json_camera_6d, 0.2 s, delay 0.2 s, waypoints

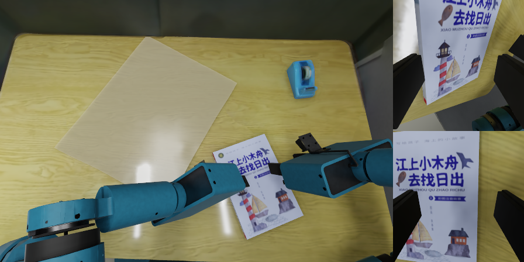R 194 70 426, -26 13 96, 93 -25 28, 60. L 70 118 409, 65 13 75, 68 -54 -50, 57. Camera 508, 0 -27 -96
{"right": {"position": [0.194, 0.070, 0.426], "rotation": [-0.276, -0.959, 0.059, 0.927, -0.250, 0.281], "gripper": 0.060}, "left": {"position": [0.070, 0.118, 0.409], "rotation": [-0.340, -0.830, 0.442, 0.677, -0.542, -0.497], "gripper": 0.057}}

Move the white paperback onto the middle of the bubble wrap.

{"right": {"position": [0.192, 0.071, 0.427], "rotation": [-0.274, -0.960, 0.061, 0.927, -0.247, 0.284], "gripper": 0.060}, "left": {"position": [0.071, 0.119, 0.409], "rotation": [-0.347, -0.827, 0.442, 0.677, -0.547, -0.492], "gripper": 0.055}}
